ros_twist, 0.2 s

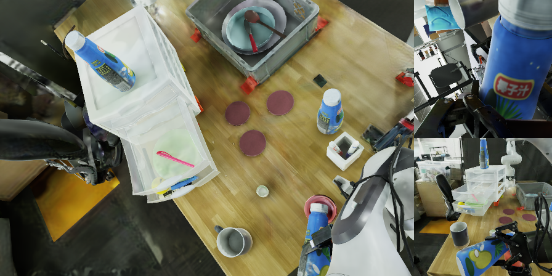R 424 -195 138, -49 77 -41, -12 -53 -84, 67. Camera 467 -203 979, 26 35 -90, 11 -94 -33

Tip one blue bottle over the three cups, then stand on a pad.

twist: {linear: {x: 0.021, y: 0.029, z: 0.016}, angular: {x: 0.38, y: -1.25, z: 0.41}}
gripper: {position: 0.027}
